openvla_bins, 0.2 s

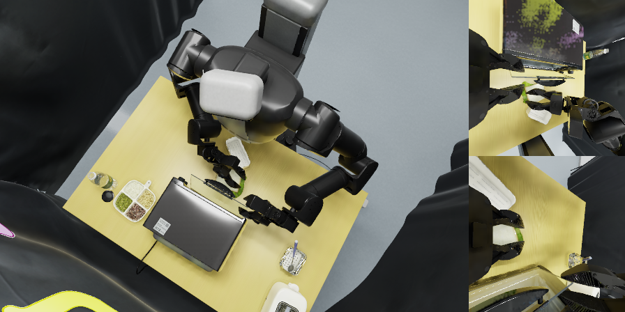R 32 121 1398, 56 57 60, -49 81 -30, 36. L 35 195 1254, -56 -12 82, 50 -84 22, 32. Camera 1455, 0 -25 -97

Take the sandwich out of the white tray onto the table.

131 131 129 127 124 125 101 128 128 128 128 128 128 89
